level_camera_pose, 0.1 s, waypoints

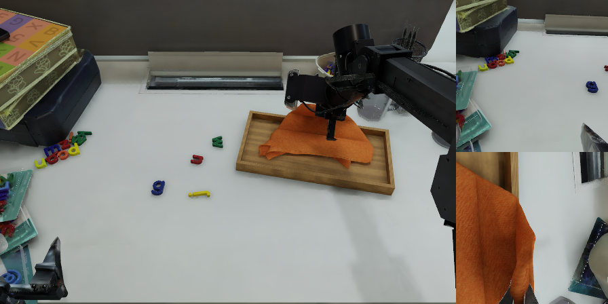R 199 528 618, -13 81 57, 15 -55 82, 9. L -294 494 270, 2 21 98, 100 -3 -2, 88. Camera 619, 0 73 68, 100 0 0
R550632405487581557515445582009 L426623318502521598600497498088

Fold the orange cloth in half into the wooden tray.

R547637392489581558519445581000
